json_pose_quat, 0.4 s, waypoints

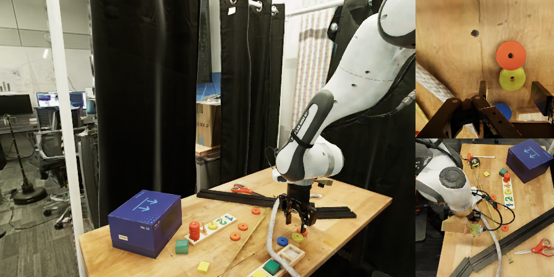R 435 -215 43, -1 0 -100, -98 20 1, 52. Camera 143 480 537, 70 -67 -24, -70 -71 -2
{"arm": {"position": [0.435, -0.215, 0.043], "rotation": [0.003, 0.634, -0.773, -0.004], "gripper": 0.052}}

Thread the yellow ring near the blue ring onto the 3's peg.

{"arm": {"position": [0.426, -0.212, 0.016], "rotation": [-0.002, 0.660, -0.752, -0.002]}}
